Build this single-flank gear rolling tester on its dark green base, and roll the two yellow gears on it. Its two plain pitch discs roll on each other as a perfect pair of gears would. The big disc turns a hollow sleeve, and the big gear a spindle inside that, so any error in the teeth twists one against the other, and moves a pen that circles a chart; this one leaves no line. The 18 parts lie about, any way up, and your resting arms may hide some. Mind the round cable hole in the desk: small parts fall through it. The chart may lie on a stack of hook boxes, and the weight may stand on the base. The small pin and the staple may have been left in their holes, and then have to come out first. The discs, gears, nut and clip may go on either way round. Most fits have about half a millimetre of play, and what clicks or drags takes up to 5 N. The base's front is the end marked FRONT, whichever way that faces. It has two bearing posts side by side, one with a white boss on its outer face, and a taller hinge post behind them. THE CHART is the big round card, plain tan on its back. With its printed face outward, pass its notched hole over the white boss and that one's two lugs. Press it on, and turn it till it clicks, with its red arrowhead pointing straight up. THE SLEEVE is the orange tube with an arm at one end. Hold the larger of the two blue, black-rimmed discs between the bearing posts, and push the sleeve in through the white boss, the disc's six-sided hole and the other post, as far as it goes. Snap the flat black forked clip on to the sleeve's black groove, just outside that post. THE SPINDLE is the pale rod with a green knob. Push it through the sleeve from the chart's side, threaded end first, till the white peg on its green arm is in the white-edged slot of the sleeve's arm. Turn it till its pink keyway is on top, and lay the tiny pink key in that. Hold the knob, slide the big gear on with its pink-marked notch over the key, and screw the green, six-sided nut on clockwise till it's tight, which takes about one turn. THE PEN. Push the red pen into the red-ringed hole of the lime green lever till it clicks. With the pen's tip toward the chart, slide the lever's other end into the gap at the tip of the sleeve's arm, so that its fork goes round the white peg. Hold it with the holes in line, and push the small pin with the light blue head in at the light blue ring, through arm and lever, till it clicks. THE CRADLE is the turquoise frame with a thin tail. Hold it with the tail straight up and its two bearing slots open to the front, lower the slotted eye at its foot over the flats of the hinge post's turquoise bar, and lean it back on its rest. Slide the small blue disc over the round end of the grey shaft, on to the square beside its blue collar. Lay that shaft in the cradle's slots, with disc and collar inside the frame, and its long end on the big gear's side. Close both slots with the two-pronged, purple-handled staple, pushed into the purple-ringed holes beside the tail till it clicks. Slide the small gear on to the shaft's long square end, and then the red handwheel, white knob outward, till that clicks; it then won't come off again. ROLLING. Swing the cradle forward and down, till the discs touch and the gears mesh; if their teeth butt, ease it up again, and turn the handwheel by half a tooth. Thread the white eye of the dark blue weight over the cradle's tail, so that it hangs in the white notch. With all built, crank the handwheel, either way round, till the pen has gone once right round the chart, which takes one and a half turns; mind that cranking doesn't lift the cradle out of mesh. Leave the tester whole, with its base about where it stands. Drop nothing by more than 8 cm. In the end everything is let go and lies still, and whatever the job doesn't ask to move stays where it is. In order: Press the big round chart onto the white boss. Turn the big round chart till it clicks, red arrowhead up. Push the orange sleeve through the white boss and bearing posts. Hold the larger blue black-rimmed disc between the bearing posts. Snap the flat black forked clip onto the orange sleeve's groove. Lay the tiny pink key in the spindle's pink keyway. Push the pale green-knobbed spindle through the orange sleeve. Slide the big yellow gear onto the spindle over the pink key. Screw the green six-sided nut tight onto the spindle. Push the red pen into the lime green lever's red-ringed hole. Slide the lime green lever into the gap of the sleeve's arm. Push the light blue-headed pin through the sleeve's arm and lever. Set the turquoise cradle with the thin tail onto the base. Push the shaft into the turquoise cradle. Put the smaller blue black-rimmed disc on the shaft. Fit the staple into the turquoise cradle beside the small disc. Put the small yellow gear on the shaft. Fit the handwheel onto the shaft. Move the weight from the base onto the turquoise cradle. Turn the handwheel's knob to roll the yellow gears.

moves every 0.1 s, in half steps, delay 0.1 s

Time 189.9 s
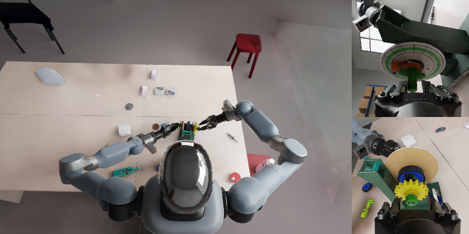C559 R537789397421561495519532593050e627718320 L506790404582517555495597478030e382734313

R495496491536500501500 L506488497469502505500e492488497
R493496491536500503500 L504492498467500505500e496492500
R495500491536500503500 L506490499467500505500
R495500491536500501500 L504496498467502507500
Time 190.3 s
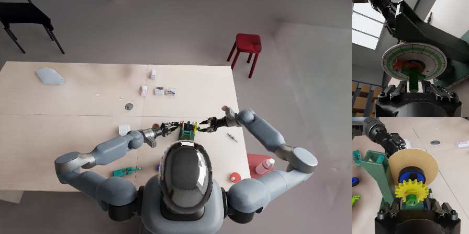C559 R537788397420559512520506598050e634717310 L507790404581534549491588454030e381731313

R497498492536500501500 L502490502469500505500
R493498491536498503500 L502492502469500505500
R493504493536498503500 L504496500467502505500
R490506495536498501500 L501494506467500507500
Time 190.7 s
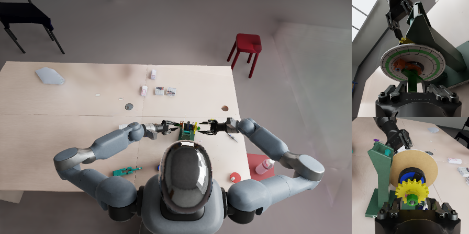C559 R537788397419552528520479596050e637717302 L507790402579548537487573433030e382728317

R492506495536496501500 L497496508469498507500
R493504493518498502460 L501494506469500505500e520508526
R499504494502500500460 L500500504467500507500e523510528
R500498500500500500461 L499498506467498507500
